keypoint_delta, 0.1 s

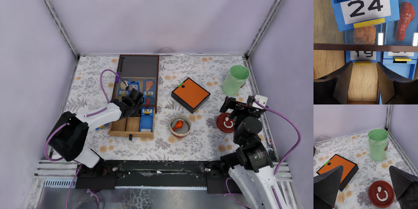R 321 675 395, 23 3 97, 97 10 -24, 87. L -142 902 467, 2 82 57, 100 -1 -2, 46. Camera 966, -2 87 49, 100 2 0

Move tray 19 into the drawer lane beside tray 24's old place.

R500500500500500500500500500 L499505499492503499501501498
